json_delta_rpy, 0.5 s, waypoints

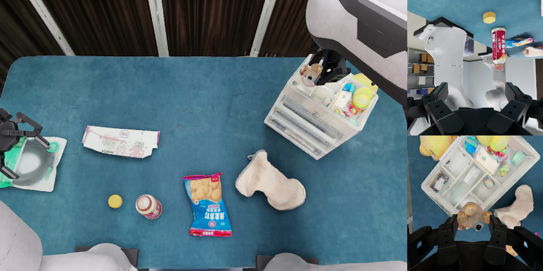R 468 -248 318, -4 0 -100, -99 -14 4, 45. L 244 401 212, -54 -77 -34, 82 -57 -1, 85. Camera 93 8 854, 35 -1 -94, 5 -100 3

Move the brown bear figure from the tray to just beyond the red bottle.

{"right": {"position": {"x": -56.3, "y": 110.8, "z": 11.3}, "rotation": {"roll": -0.4, "pitch": 0.3, "yaw": 28.3}, "grip": 0.40}, "left": {"position": {"x": 0.0, "y": 0.0, "z": 0.2}, "rotation": {"roll": 0.0, "pitch": -0.1, "yaw": 0.1}}}
